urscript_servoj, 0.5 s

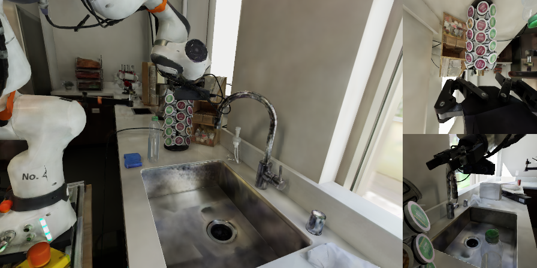R joints 75 -29 -58 -137 60 148 -105, 526 248 359, 30 86 -41, -95 32 -1, 88. Camera 155 -610 452, 46 83 -32, 89 -46 7
servoj([1.3098, -0.5014, -1.0039, -2.3901, 1.0432, 2.5745, -1.8335])
rq_move(1)

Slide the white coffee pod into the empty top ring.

servoj([1.2833, -0.5216, -0.9827, -2.4123, 1.0067, 2.5699, -1.8073])
